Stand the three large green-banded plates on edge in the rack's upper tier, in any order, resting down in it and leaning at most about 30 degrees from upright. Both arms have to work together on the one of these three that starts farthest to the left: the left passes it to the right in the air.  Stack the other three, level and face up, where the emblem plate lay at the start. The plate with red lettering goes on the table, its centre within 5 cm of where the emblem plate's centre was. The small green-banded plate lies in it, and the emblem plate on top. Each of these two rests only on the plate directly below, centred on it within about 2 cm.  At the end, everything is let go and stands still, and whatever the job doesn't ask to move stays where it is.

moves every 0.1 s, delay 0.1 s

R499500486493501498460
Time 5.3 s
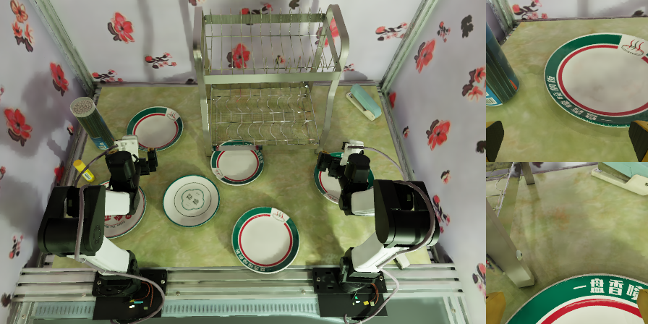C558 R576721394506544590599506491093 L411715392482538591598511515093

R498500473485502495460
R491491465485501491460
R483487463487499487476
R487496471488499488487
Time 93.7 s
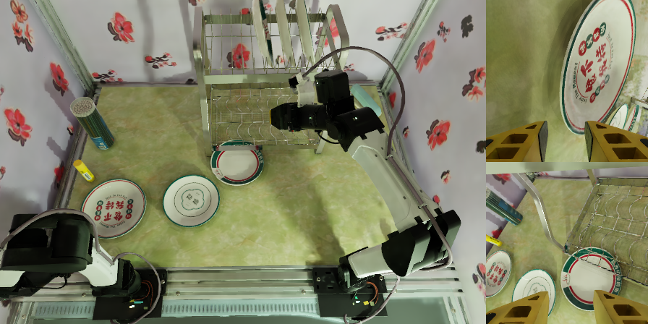C558 R517661384436559550577542548030 L390722319523566572523425562029

R482536488483503505500
R478545485480502505500
R483540488482502504500
R482542488481502504500
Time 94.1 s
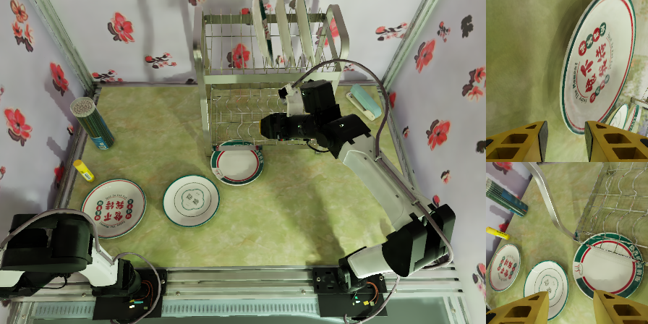C558 R510668380434561543575550543030 L390722319523566572523425562029

R480542485480502505500
R475546481479501506500
R480541483481501505500
R480540482480500506500
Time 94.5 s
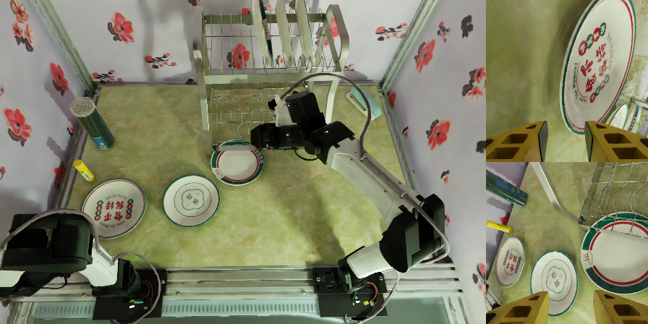C558 R504678377433565536574557536030 L390722319523566572523425562029

R478539480479500506500
R474543475477499507500
R480538477479499505500
R481537477479500505500
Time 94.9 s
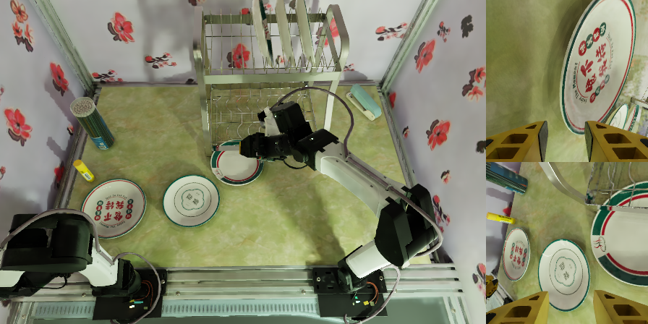C558 R497688373430566527571565528030 L390722319523566572523425562029

R480537477479500506500
R475543473477499506500
R482537477479499504500
R485537478481499504500
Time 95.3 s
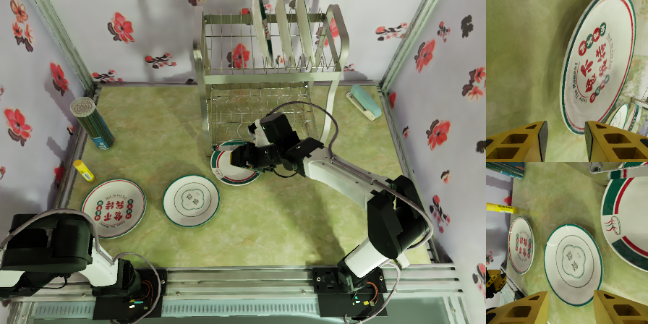C558 R490697368427566517568571519030 L390722319523566572523425562029

R486538478483499503500
R484545475482498502500
R488540477483498501500
R495536480485499500500
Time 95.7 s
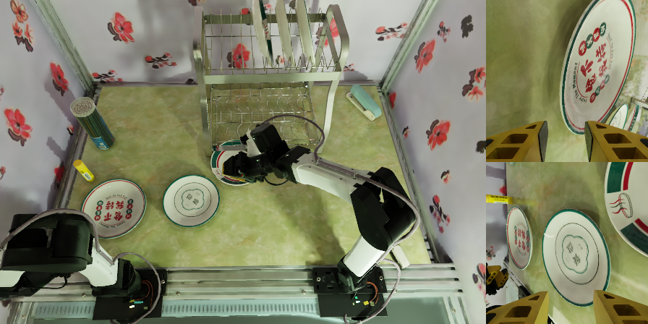C558 R485706364425565510566574513030 L390722319523566572523425562029

R500531482487500499500
R502533481488499498500
R503534480487499497500
R504531481488499497500
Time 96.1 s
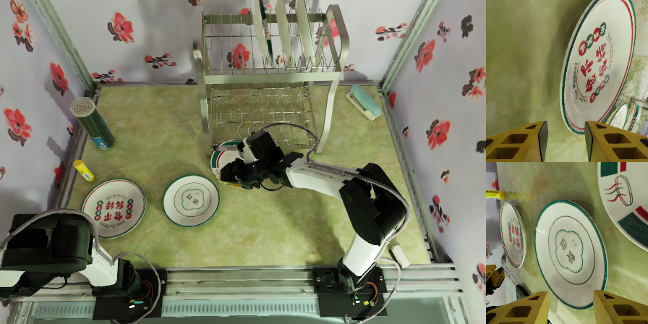C558 R483712362425566507566574510030 L390722319523566572523425562029

R504527482488499497500
R504525482489499498500
R505525482489499497500
R506525481489499497500
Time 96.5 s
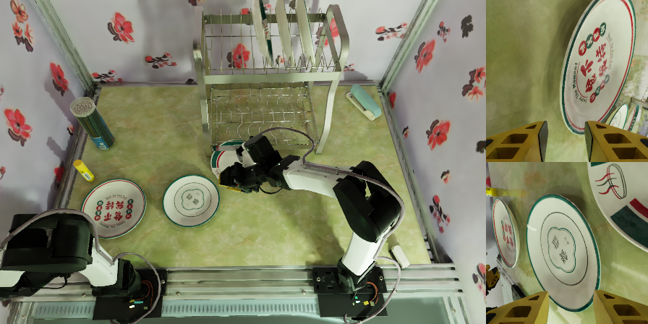C558 R483715361426566506567574508030 L390722319523566572523425562029

R506525482488499497500
R506524483489499497500
R506522483489499497500
R507519483489499497500
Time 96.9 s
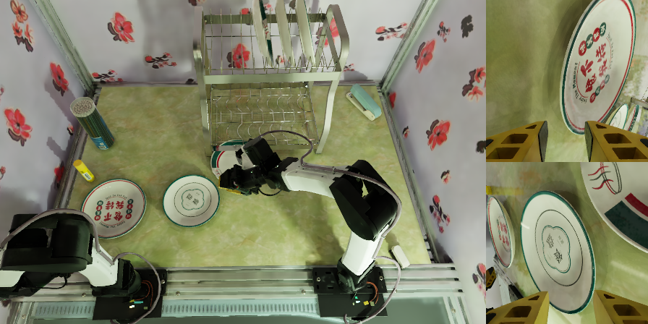C558 R483718361426567504567574508030 L390722319523566572523425562029

R507517483490499497500
R507517484490499498500
R507517484490499498500
R507517484489499497500
R506514486491499497500
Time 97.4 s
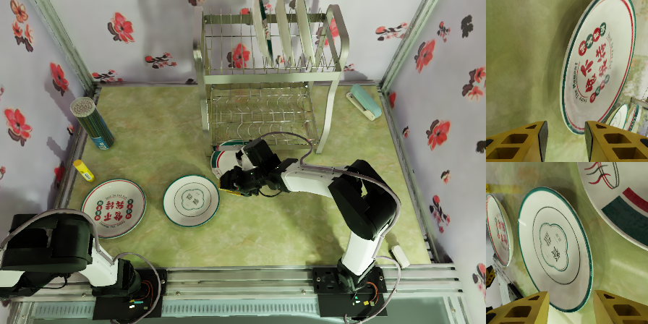C558 R483720359426567503567574506030 L390722319523566572523425562029

R505509490493500498500
R505506492495500498500
R504504495497500498500
R502502498
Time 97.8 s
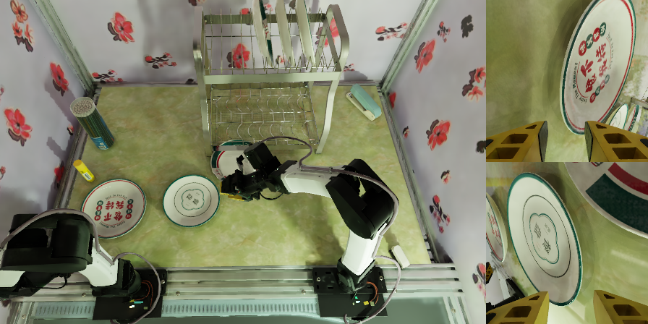C558 R484722357427568498568573502030 L390722319523566572523425562029

hold
hold
hold
hold
